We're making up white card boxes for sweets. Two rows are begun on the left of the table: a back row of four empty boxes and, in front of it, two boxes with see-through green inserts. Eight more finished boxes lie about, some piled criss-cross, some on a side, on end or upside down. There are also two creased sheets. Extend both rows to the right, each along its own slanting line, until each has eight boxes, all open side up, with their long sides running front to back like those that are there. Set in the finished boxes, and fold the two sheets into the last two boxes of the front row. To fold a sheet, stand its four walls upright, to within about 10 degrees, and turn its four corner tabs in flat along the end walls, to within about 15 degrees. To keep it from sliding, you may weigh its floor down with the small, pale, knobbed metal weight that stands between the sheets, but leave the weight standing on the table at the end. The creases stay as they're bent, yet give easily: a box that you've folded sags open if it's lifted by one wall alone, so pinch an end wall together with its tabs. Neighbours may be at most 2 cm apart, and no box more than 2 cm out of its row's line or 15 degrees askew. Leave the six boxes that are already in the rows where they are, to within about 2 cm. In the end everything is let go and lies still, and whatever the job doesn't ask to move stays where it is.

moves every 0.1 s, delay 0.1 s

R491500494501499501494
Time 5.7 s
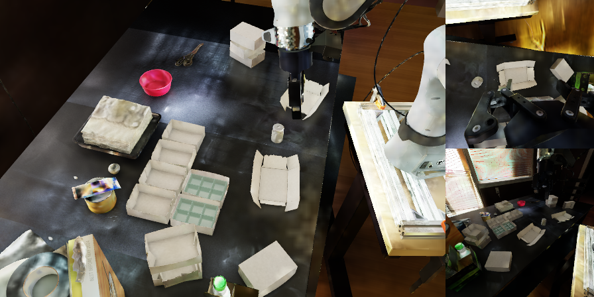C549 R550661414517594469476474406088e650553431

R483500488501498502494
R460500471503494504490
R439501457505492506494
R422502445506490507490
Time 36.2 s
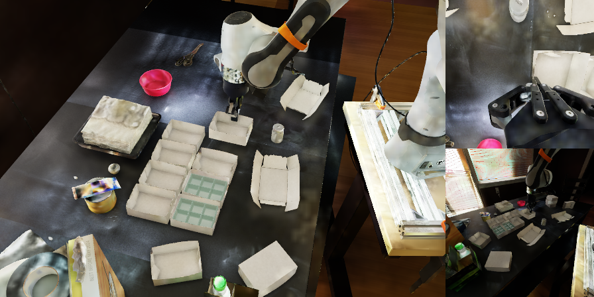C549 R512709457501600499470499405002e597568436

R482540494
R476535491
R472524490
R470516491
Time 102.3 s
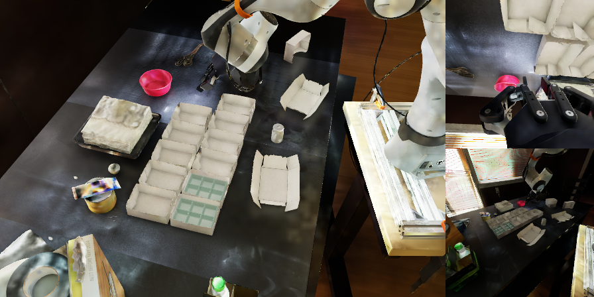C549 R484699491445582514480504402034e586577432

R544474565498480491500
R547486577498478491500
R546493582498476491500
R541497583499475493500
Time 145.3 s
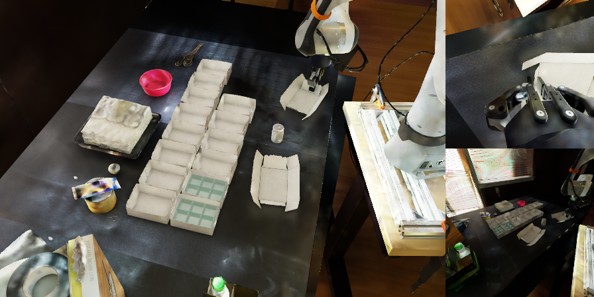C549 R586726515499600500446500416014e606567455

R495494494499500499488
R497493494499500499495
R500495495
R501497496
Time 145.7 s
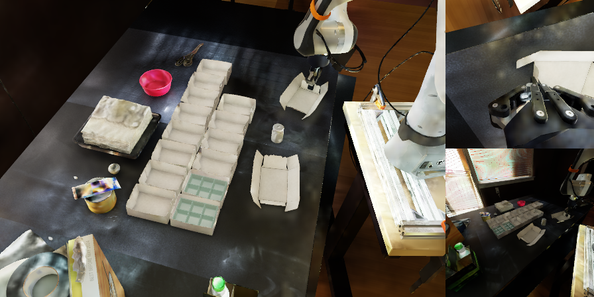C549 R585725515499600501447500415002e606566454

R501501496
R501503496
R500503496499501499535
R500502496499501499535
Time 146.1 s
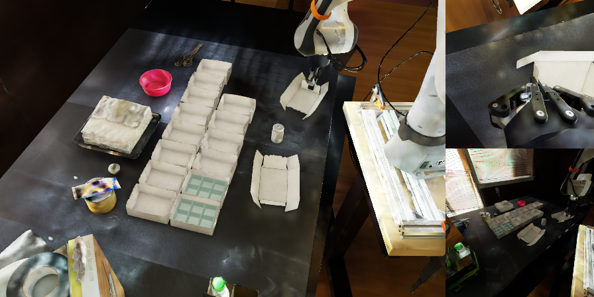C549 R585725515499600501447500415004e607566454

R500485497499501499531
R499468497499501499522
R498462494499501499518
R495463487497501501509
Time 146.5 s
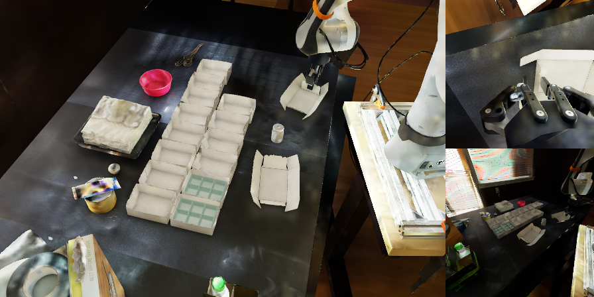C549 R585721517501600503447503415035e608565452

R485476466496501501515
R477488450496501500512
R465497432496501499521
R458502421497501499512
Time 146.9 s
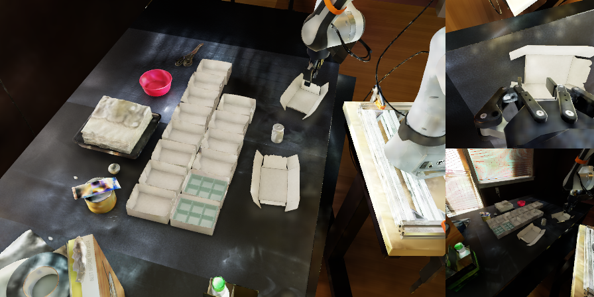C549 R580714509499600502447501415054e615560446

R461503428498501499518
R466502438500501499508
R480507462500501499506
R491511481
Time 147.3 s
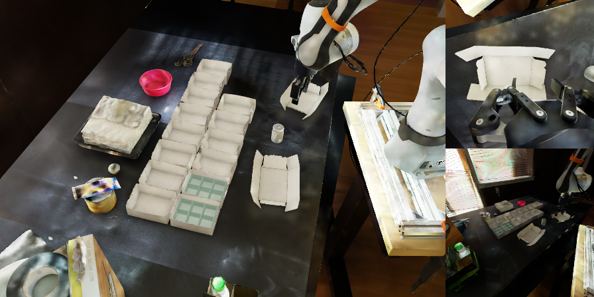C549 R568716488499600499448499415072e615559440

R499527495
R502544503
R504543506
R502537507501500497500
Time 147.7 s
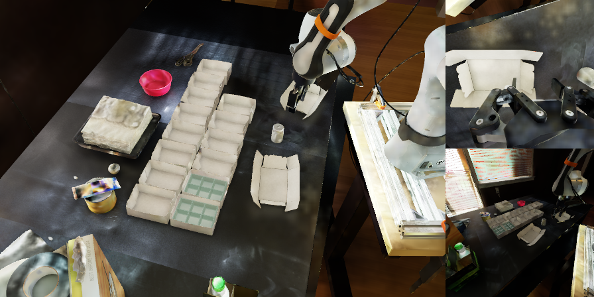C549 R566721483497600499446497416072e610561440

R498523506501499497489
R495511505501499498489
R494503504500500499473
R494499503500500500481
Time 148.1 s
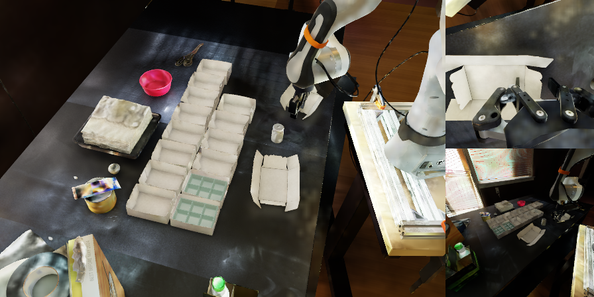C549 R568727484499600500446500416059e603565442

R496497504500500499466
R498495505500500499475
R500493508500500499469
R502491508499500499479
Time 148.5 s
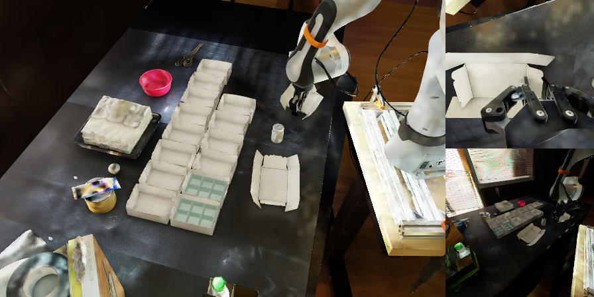C549 R568727486499600501446500416025e603565442

R502490506498500499480
R503490502498500499490
R502491497497500499493
R501491494497501499500
